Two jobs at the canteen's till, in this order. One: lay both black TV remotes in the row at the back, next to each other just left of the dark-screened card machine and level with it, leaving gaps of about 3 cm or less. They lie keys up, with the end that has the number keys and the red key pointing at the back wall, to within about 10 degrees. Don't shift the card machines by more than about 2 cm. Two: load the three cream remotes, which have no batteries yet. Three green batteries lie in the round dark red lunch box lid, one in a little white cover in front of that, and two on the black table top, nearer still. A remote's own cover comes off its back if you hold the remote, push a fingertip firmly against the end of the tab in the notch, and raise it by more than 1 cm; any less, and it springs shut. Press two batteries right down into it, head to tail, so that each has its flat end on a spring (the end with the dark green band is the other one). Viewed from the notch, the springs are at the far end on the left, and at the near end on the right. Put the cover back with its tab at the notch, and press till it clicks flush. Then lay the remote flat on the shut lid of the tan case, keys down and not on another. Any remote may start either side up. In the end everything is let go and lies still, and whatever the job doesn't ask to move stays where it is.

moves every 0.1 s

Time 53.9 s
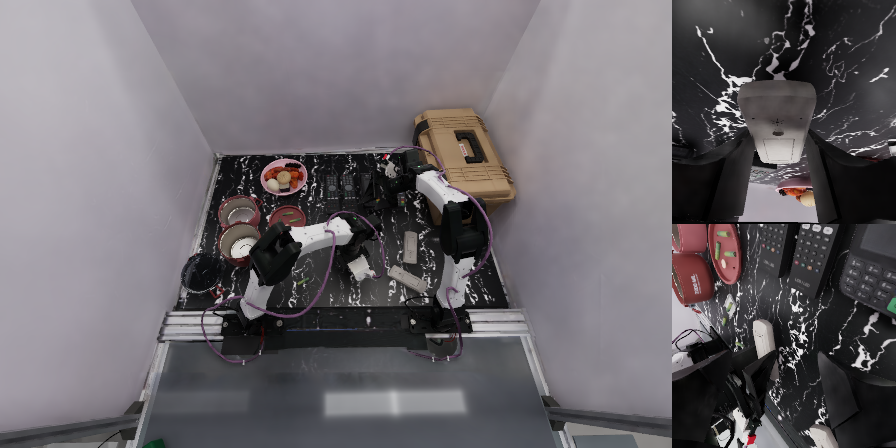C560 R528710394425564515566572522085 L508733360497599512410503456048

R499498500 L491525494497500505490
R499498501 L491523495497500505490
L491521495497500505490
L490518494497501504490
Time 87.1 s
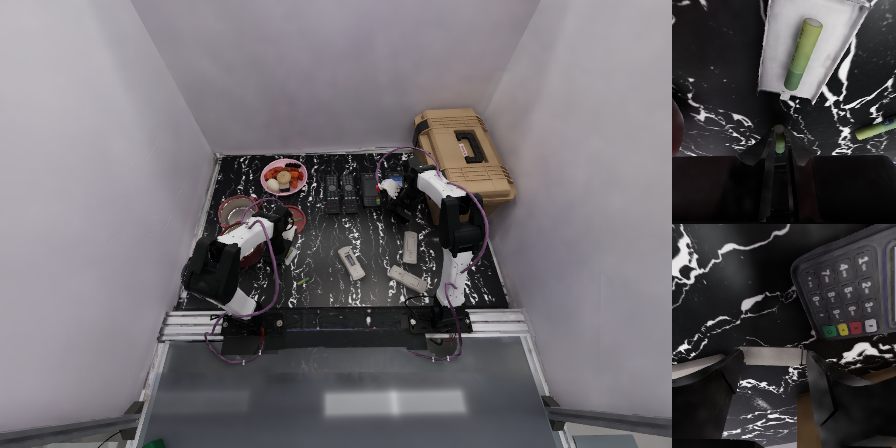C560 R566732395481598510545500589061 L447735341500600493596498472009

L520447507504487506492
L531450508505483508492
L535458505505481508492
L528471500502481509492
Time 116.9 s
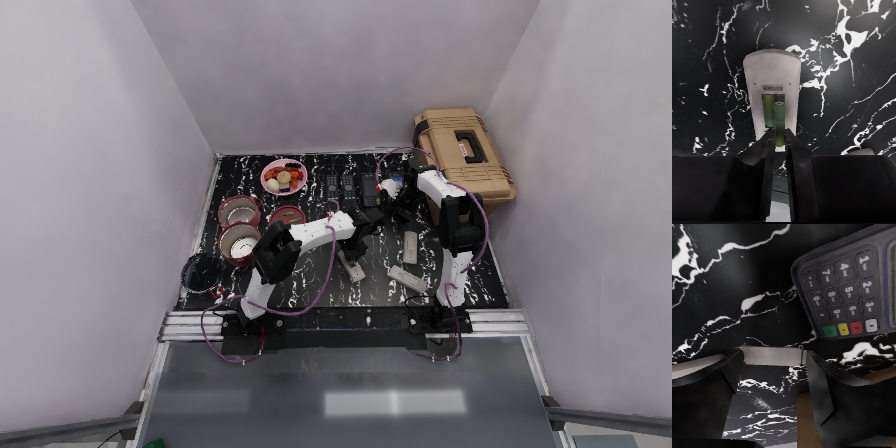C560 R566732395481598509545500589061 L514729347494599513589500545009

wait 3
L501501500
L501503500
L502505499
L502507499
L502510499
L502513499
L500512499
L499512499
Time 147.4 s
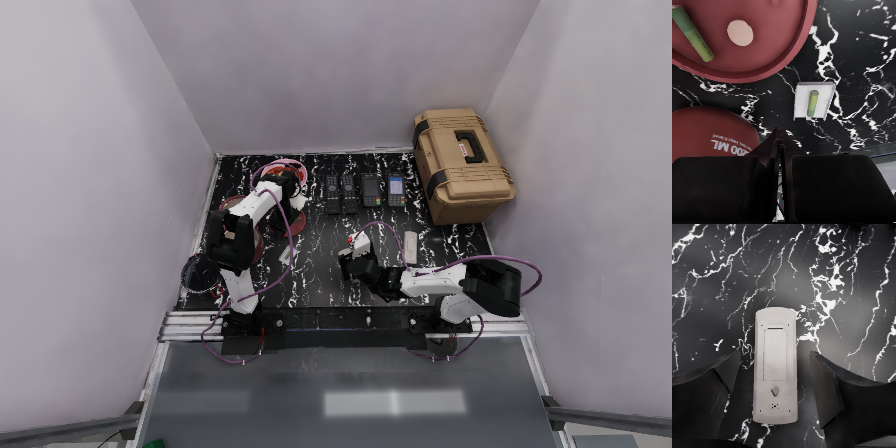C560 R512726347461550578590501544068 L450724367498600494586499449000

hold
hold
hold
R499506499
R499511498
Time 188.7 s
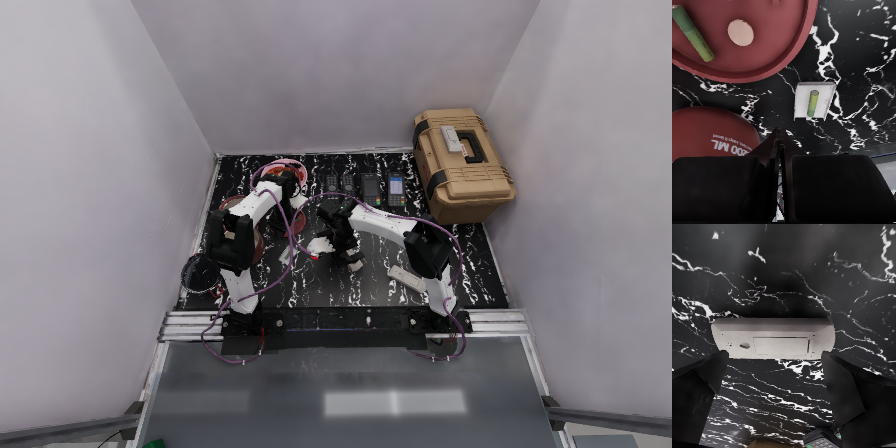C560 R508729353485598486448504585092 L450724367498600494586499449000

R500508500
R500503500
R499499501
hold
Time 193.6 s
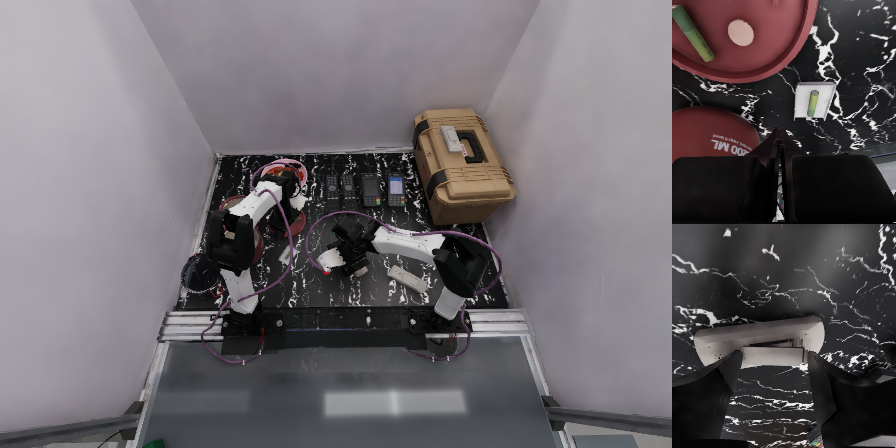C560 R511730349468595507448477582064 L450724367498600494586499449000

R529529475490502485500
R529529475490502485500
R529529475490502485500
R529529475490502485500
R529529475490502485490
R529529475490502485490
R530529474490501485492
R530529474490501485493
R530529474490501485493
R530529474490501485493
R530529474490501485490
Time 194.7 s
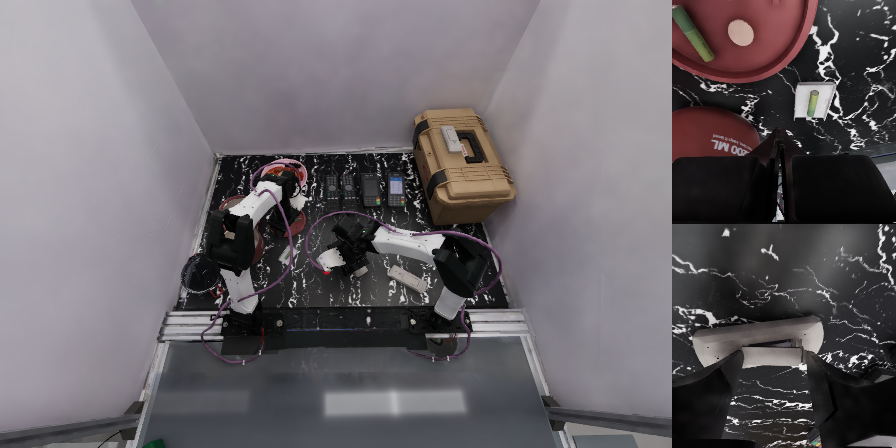C560 R511730349468595507449476582061 L450724367498600494586499449000

R530529474490501485490
R522519481495502489490
R515508487499502494490
R508498493504503498490
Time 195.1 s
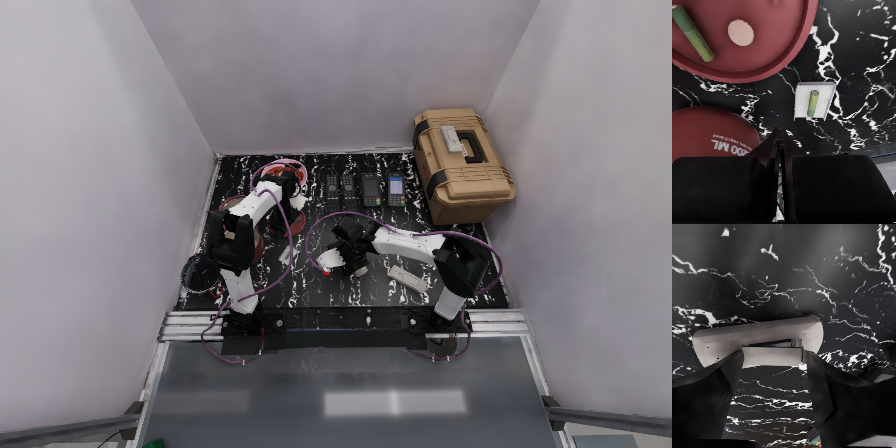C560 R511730349468594508449476582061 L450724367498600494586499449000

R500488499508503502490
R499476501501502499506
R497463505495502496500
R496465505495502496500
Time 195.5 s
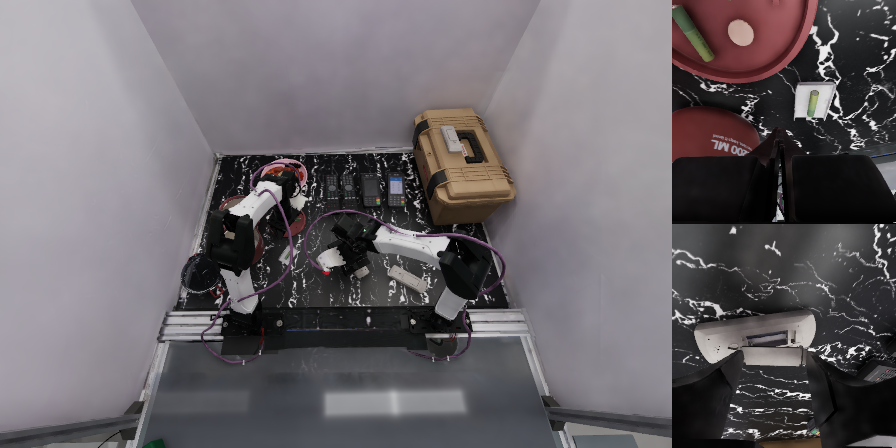C560 R510724349469595508449476583061 L450724367498600494586499449000

R497478503496501497500
R507498495497500496500
R508504494497500496500
R503501498
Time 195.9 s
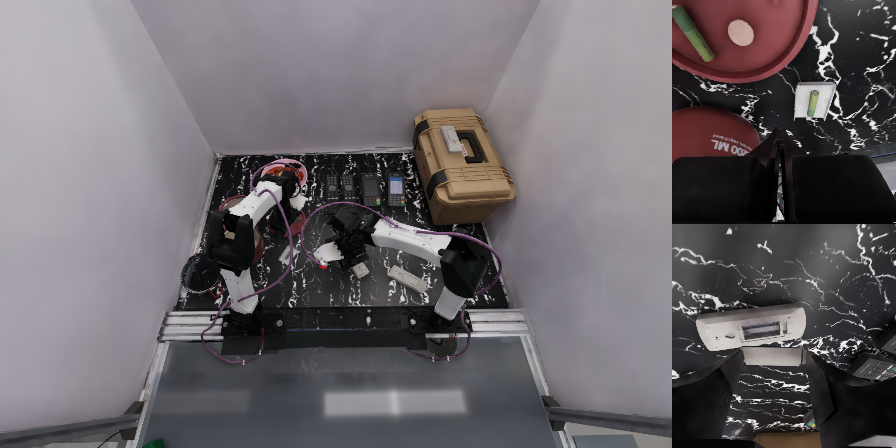C560 R511721349472596506449480584061 L450724367498600494586499449000

hold
hold
hold
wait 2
R511499510499506500500 L504499503501504497528
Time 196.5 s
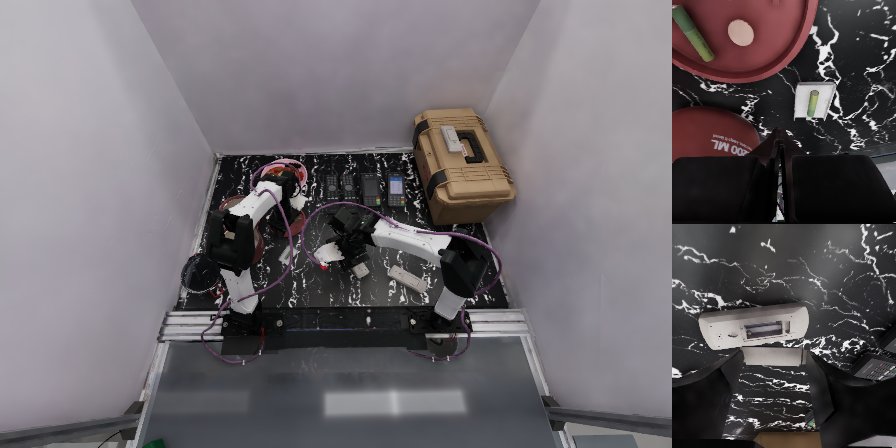C560 R511721349472596505449481584061 L450724367498600494586499449002

R523498519498511499500 L507498506502509494528
R531497526497515499500 L510497509503512492524
R535497528496517499500 L512497513504515490500
R534496525495517500500 L512497518505516488500
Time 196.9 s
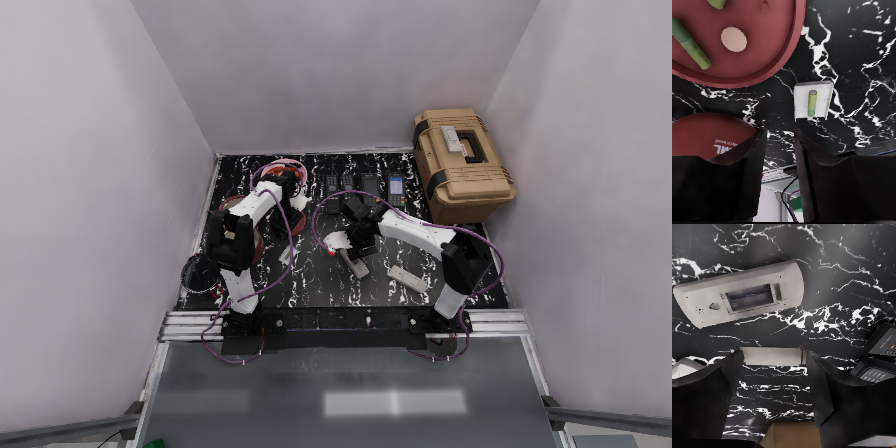C560 R521721357475597507462484591061 L451724368501600494581496442028

R530495523496516501500 L512497521506516488500
R530494525496516501500 L512498524507517487500
R529494526496516501500 L511500525508517487500
R528495526496515501500 L511502525507517487500
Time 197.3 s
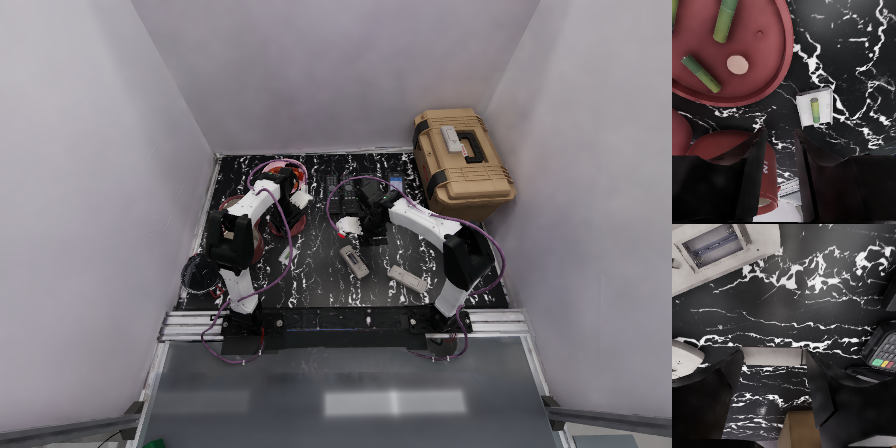C560 R532720366476597507479488597061 L452724372509600498572492431028

R530496526496516501500 L511502526508517487500
R531497525496516501500 L512503526508518487500
R529496525496516501500 L512502526508517487500
R530497526497516501500 L512502526509518487500
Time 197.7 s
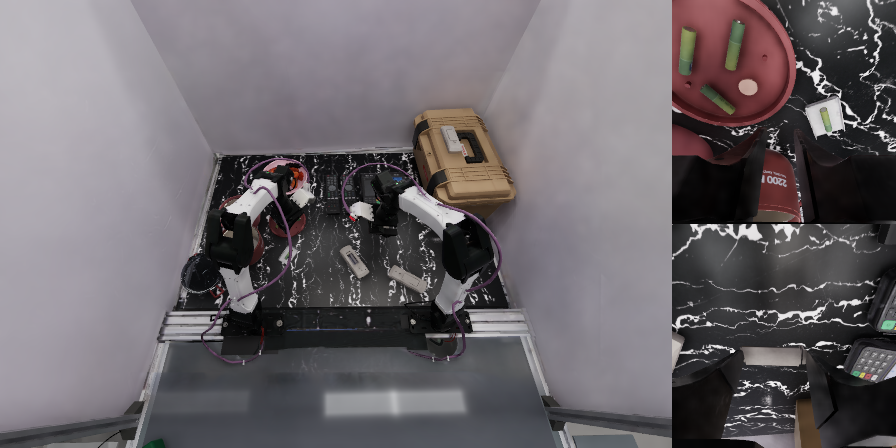C560 R543721375478597507497492600061 L453725377518598501561490422028

R530498526497517501500 L512502527509518487500
R529499525497516501500 L512502527510517488500
R530500526496517501500 L512502527510517488500
R530501527497517501500 L512502528511517487500
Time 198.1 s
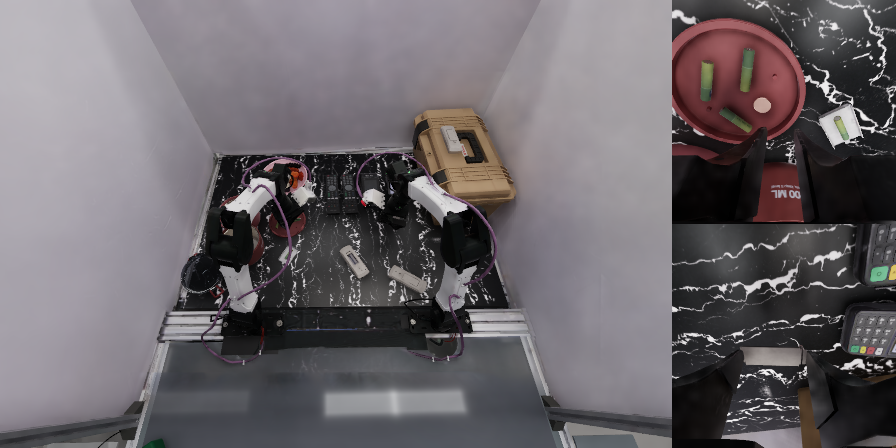C560 R554722384479598508514495599061 L454726382525597504549491413028

R529502525497517501500 L512501527511517487500
R526507522497516501500 L512501527511517487500
R521510518497515501500 L512500526511516488500
R516512515498513501500 L512499524511514489500
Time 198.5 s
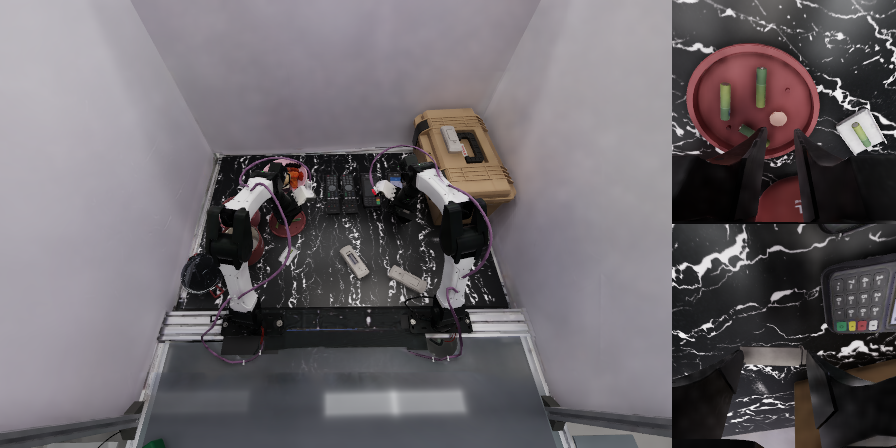C560 R563725391481598507530499595061 L455728387533594507537494407028

R512510513499511501500 L511499522510512490500
R508506514500509501500 L511498519509510491500
R504504514502506501500 L510503515506508492500
R500504512503504501500 L509506512504506493500
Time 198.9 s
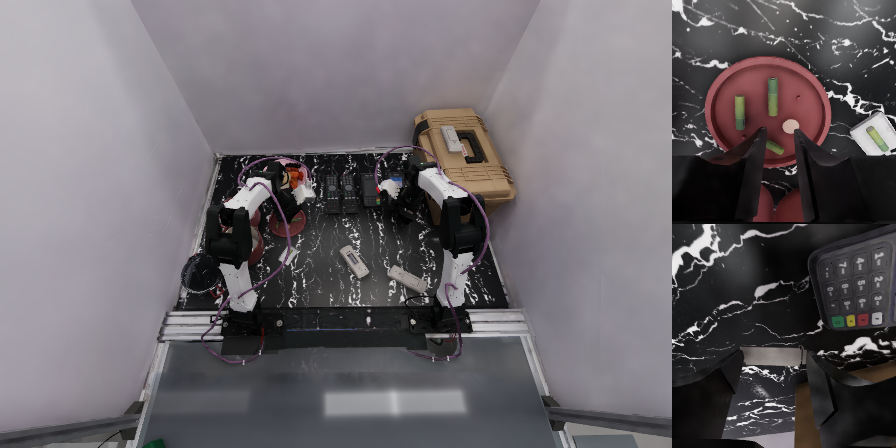C560 R566729393482598505538502593061 L456728390537592510531498405028

R498506508503502501500 L508509509503504494500
R498507507503501501500 L508510508502503495500
R498510505 L508511506502503495500
R499512502 L507514503501503495500
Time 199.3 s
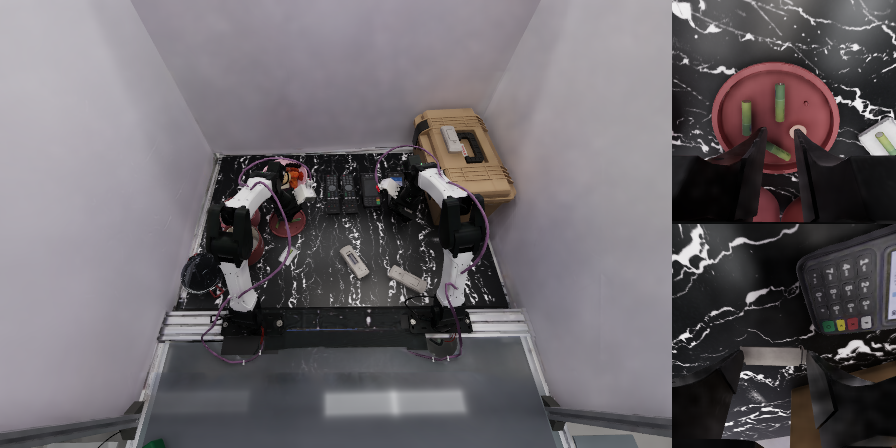C560 R566730395481598508538500592061 L456729392538592512530500405028

R499512500 L507514501500503495500
R499508500 L507511501500503495500
R499505501 L507508502500503495500
R499504501 L507506501500503495500
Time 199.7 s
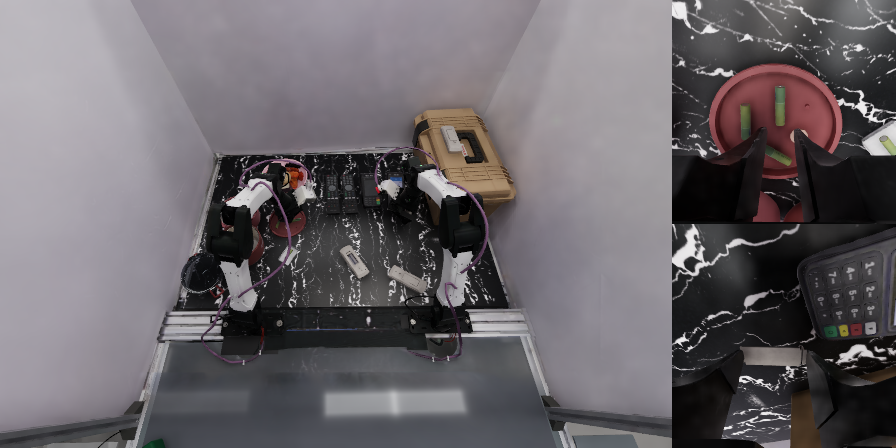C560 R566732395481598508538500592061 L456731392538592512529500404028

R499504500 L506506501500502495500
R499504500 L506506500500502495500
R499503499 L505506500500502496500
R499502499 L504504500500501497500
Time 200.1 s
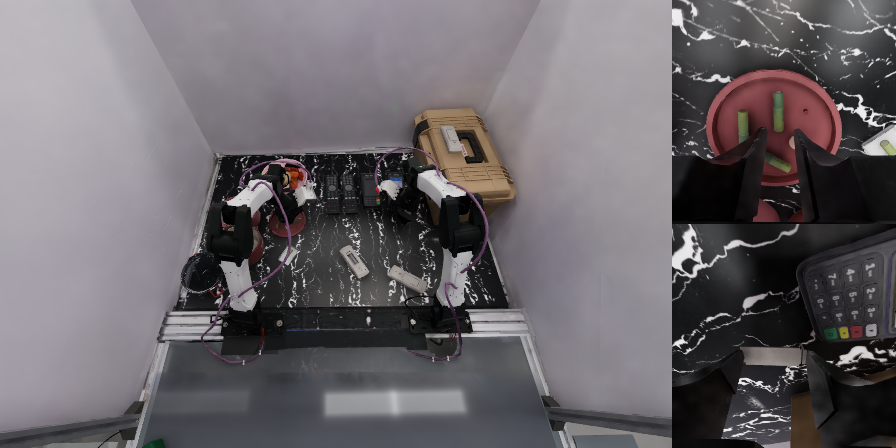C560 R566732395481598509539499592061 L457732392541590511528499404028

L503501501
hold
hold
hold
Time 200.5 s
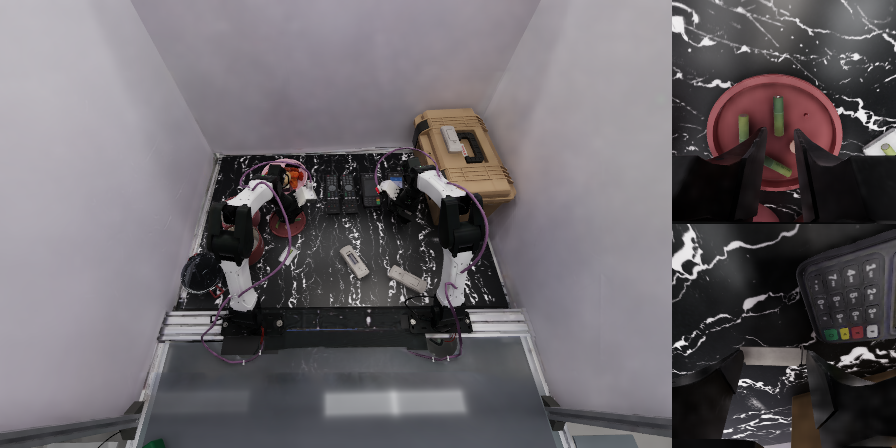C560 R566733395481598509539500592061 L458732392543590511527499404028

hold
L499503500
L499507500
L499507500
L499508500
L499509501
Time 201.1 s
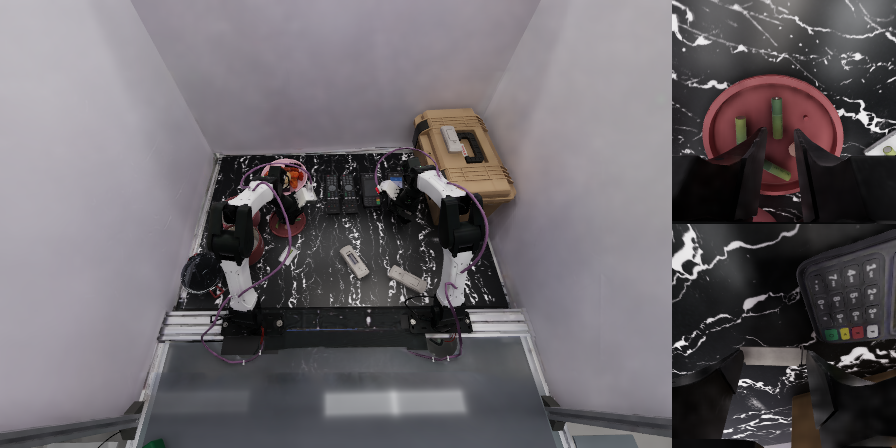C560 R566733395481598509539500592061 L458734392543590511527499404028

L499508501
L499509502500499501500
L499509502
L499508502
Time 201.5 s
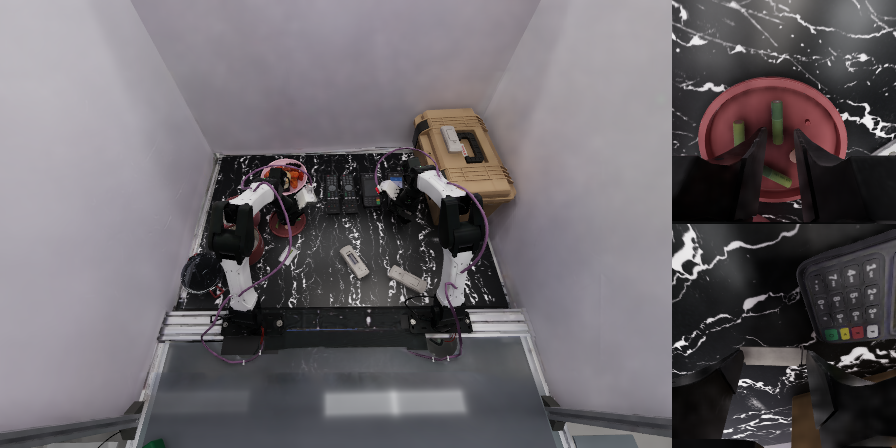C560 R566733395481598509539500592061 L458737392543590511527498404028

L499506501
L498503501
L498503501
L499503501
L499503501500498501472
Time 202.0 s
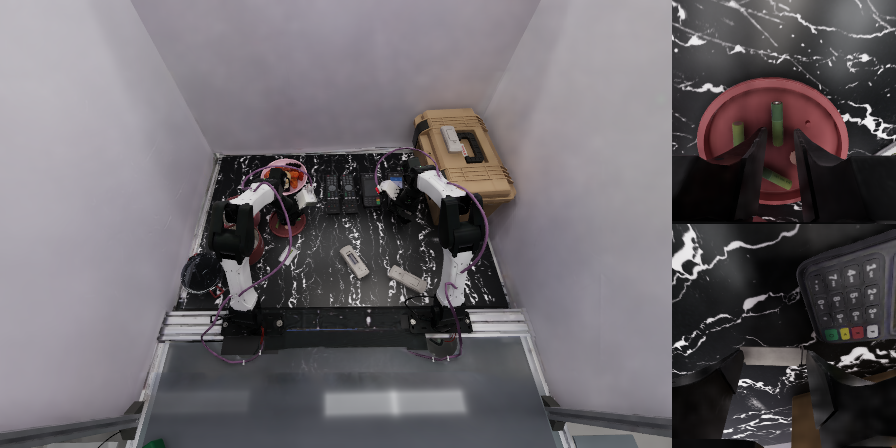C560 R566733395481598509539500592061 L458737392543590511528498404023

L498503501500498501472
L498503501500498501482
L498503500500499501492
L498503501500499501492
L498503501500499501492
L498503500
L498503500
L498503500
L498503500
L498503500
L498503500
L498503500
L498503500
L498494500
L498485500
L498476500
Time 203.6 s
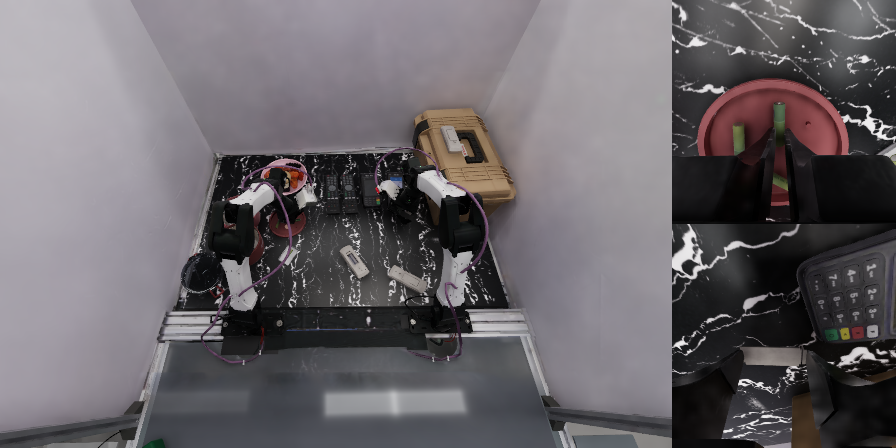C560 R566733395481598509539500592061 L458737392543590511528498404009

L498467500
L506457495501505505492
L513451490503512508492
L523453479504518511492
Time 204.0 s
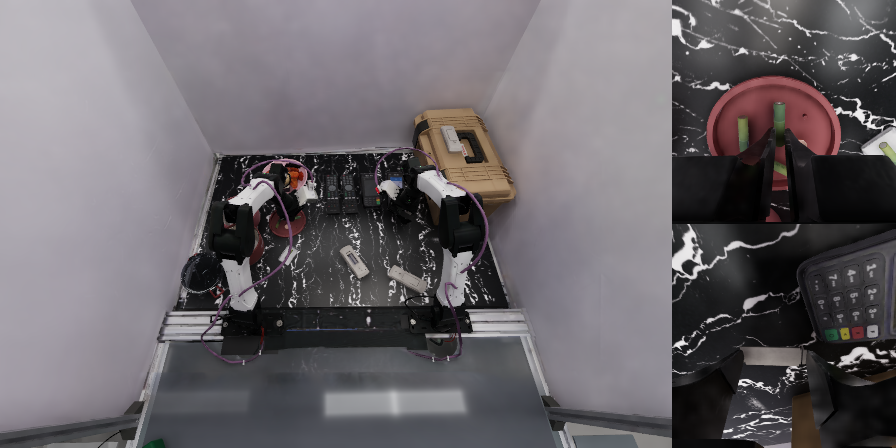C560 R566733395481598509539500592061 L459732392542590509526497404009

L531455472504523513492
L522464476504518511492
L520468478503517511492
L520471477503518511492
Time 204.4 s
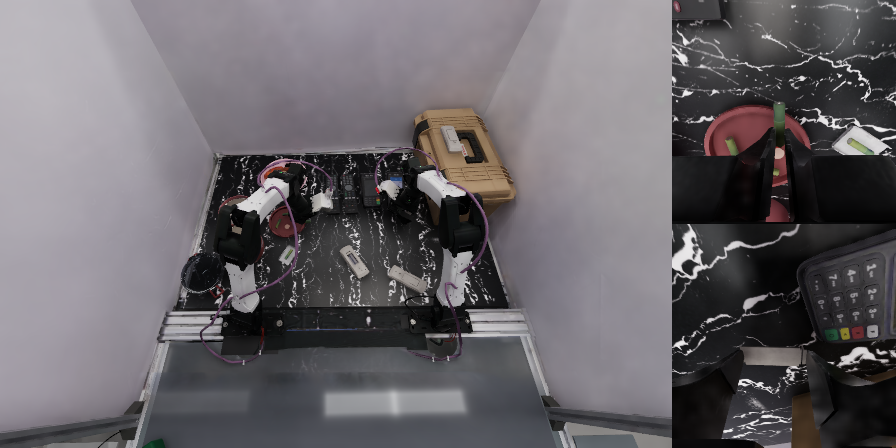C560 R566733395481598509539500592061 L470726384534594501504500400009

L514472483504514509492
L521472479504517509492
L523473476503519509492
L516473482504515508492
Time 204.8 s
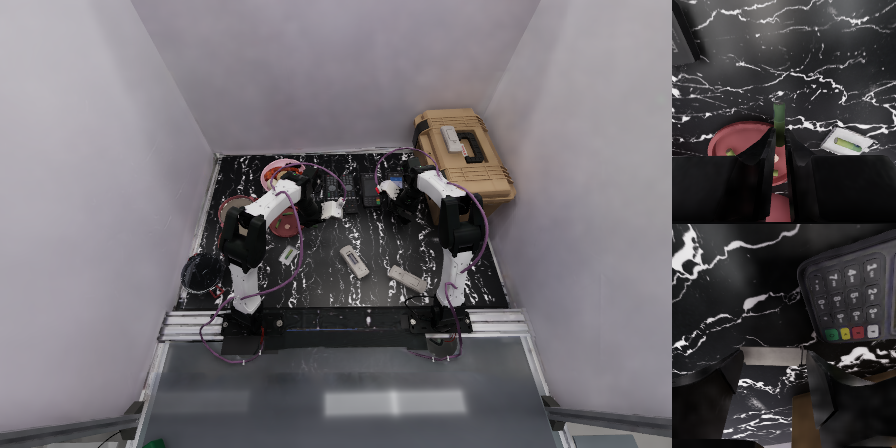C560 R566733395481598508539500592061 L477724379528596497490499400009

L520474480503517508492
L522477477502519508492
L516479481502515507492
L520482478501518508492
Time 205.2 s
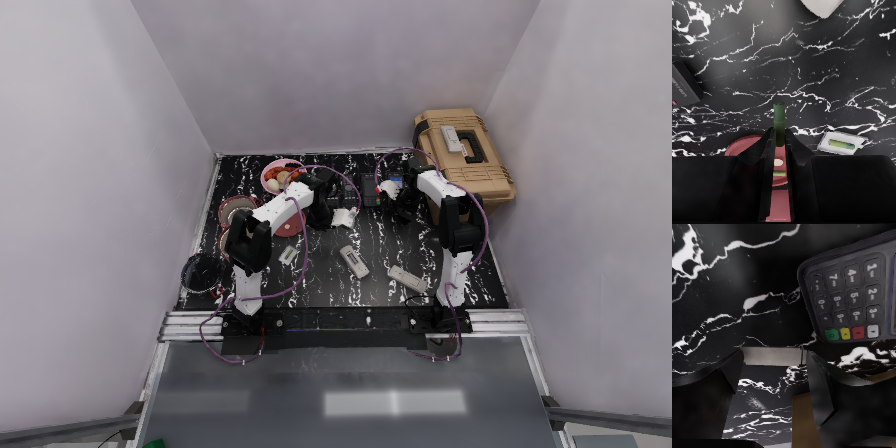C560 R566733395481598508539500592061 L486720374523597494473501404009

L521487475499519509492
L516488481499516509492
L519490478499518509492
L521491474498520509492
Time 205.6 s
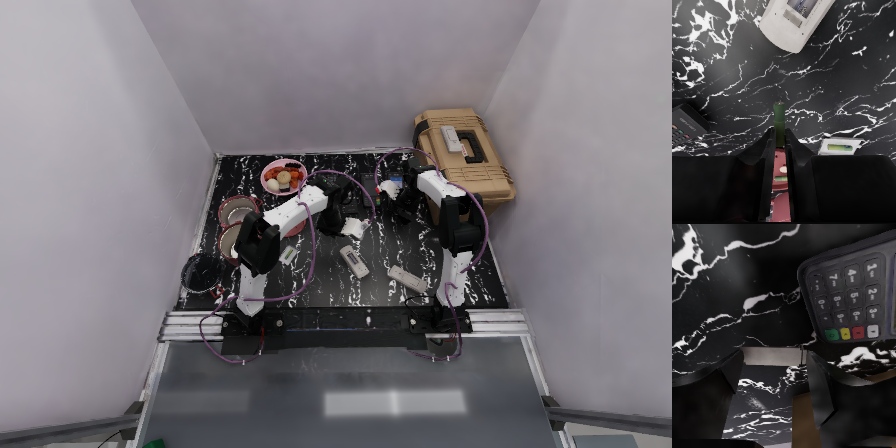C560 R566733395481598508539500592061 L494719368517598490458498409009

L515490479499516508492
L518490477498518508492
L519491474497519509492
L514491480498516508492
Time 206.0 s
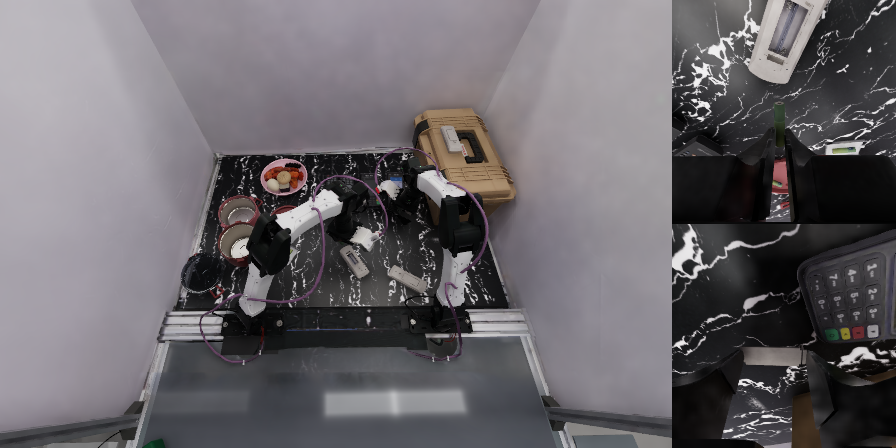C560 R566733395481598508539500592061 L503719361510598485442493419009

L516495476497518508492
L516496474496519508492
L513494479497517507492
L511499481496517507492
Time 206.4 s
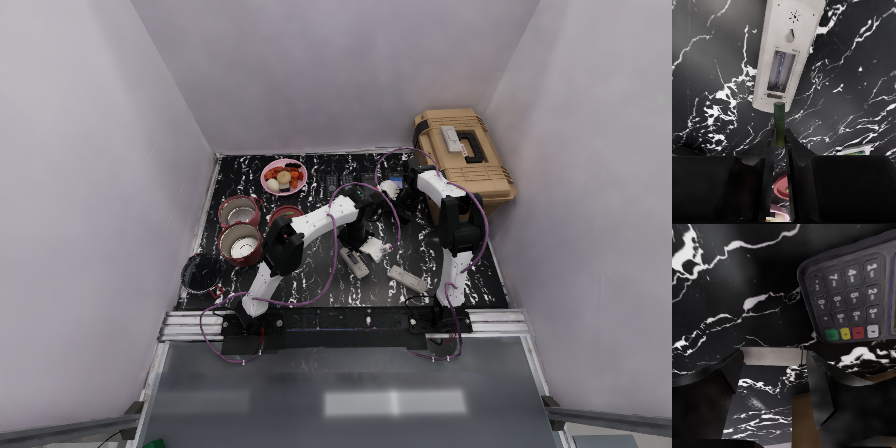C560 R566733395481598508539500592061 L511722355503598481430489430009

L505502482496516507492
L505503484496515506492
L504503485497514505492
L501501489498510504492
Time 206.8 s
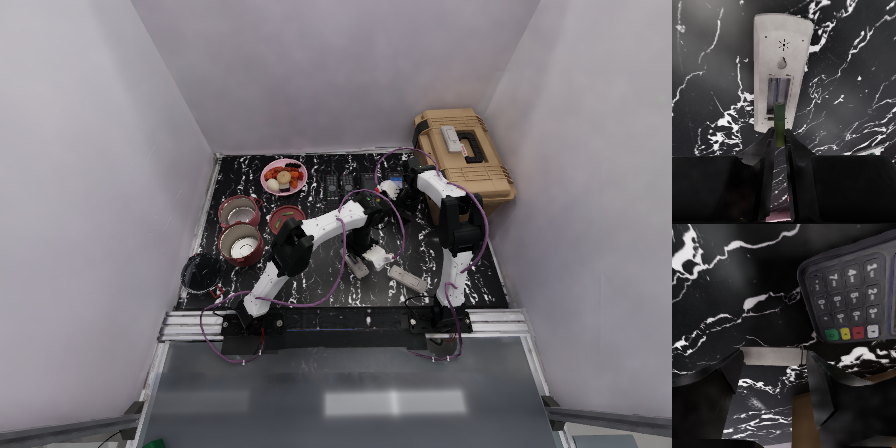C560 R566733395481598508539500592061 L514726352497597477423484439009

L499498491499507503492
L497498494499505503492
L496500495500503503492
L496503495500503503492
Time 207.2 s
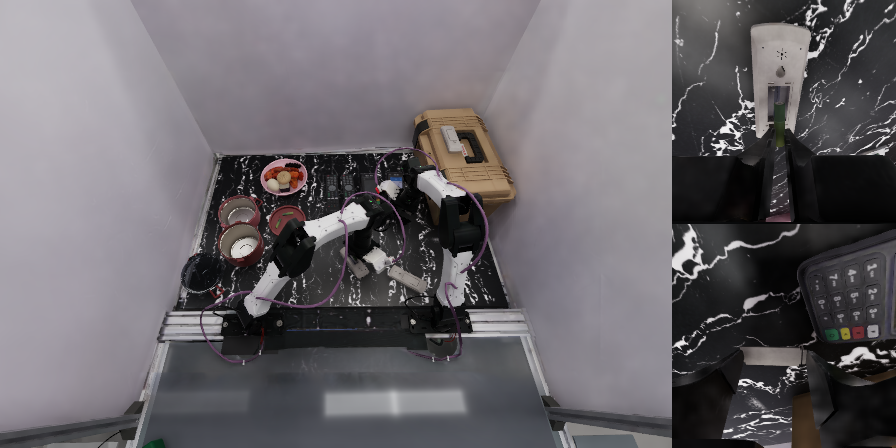C560 R566733395481598508539500592061 L515727352497597477421483441009

L496505495500503503492
L495504495500503503492
L496500496500503502492
L496498496500503502492
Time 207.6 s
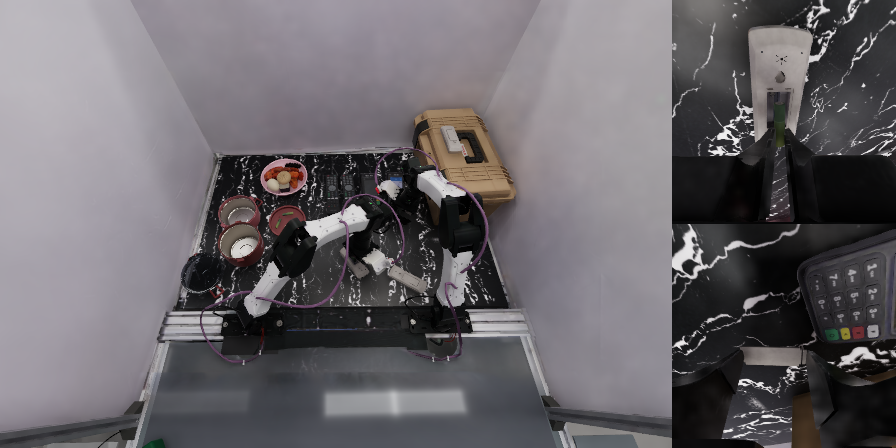C560 R566733395481598508539500592061 L515730351496597477421483441009

L496496496500502502492
L496495495500502503492
L496495495500502503492
L495495495500502503492
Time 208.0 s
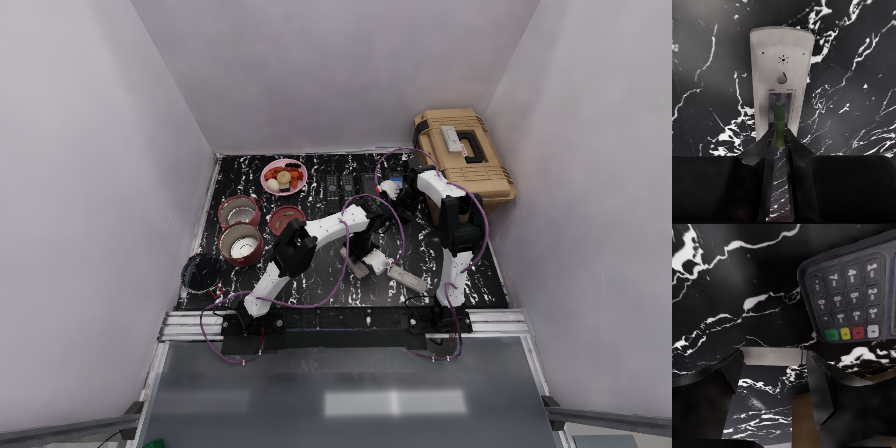C560 R566733395481598508539500592061 L515730351497597477421483442009

L495495496500502503492
L495495497
L496495499
L498496501
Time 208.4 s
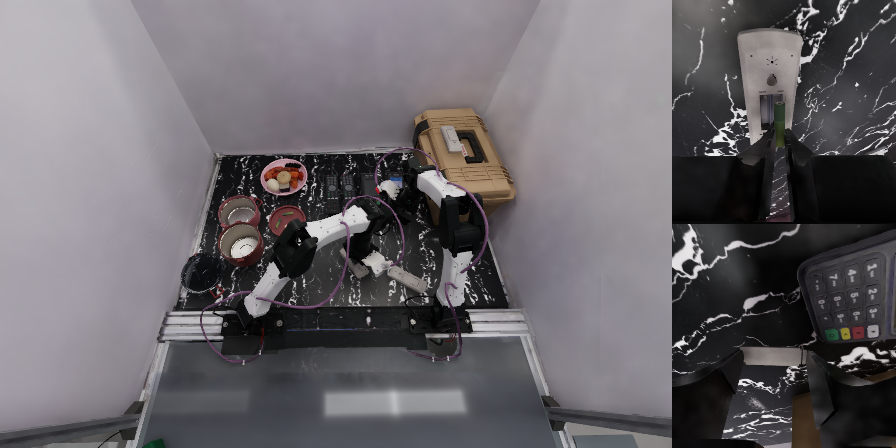C560 R566733395481598508539500592061 L513730350493597476420480443009

L500496501
L502497502
L503497502
L503497502
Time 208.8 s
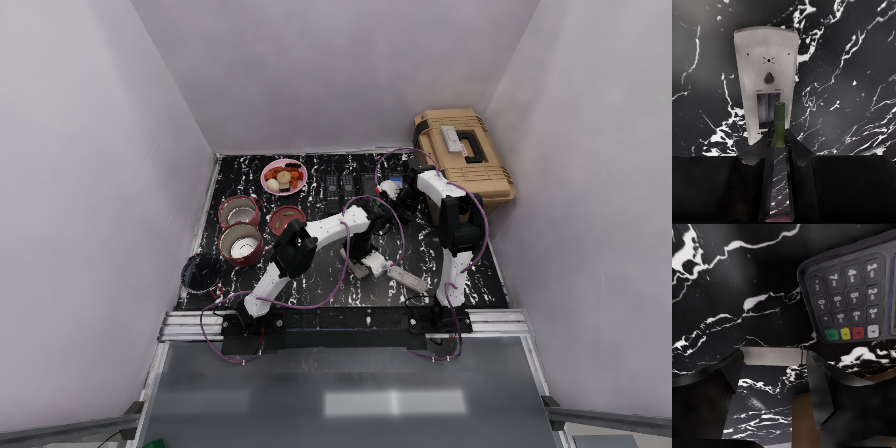C560 R566733395481598508539500592061 L513729350492597476420480443009

L503497502
L502498501
hold
hold
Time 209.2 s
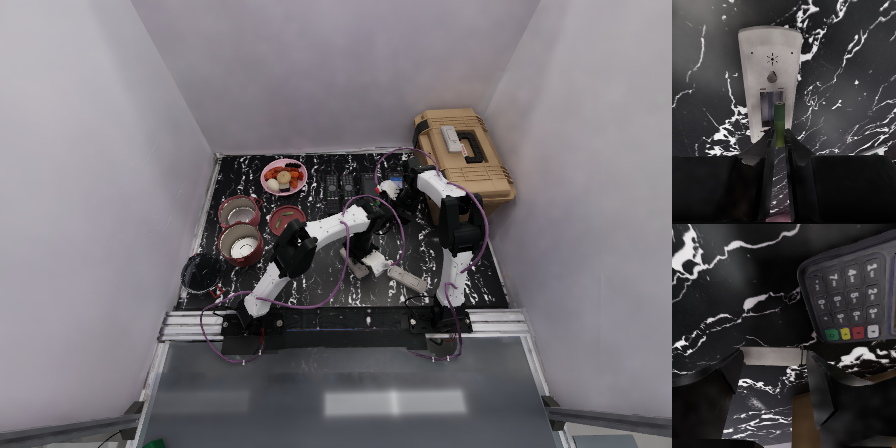C560 R566733395481598508539500592061 L514729350493597477420481443009

hold
L500502500
L500504500
L500506500
L500509500
L499511500
L498514499
L498512499
L500508499
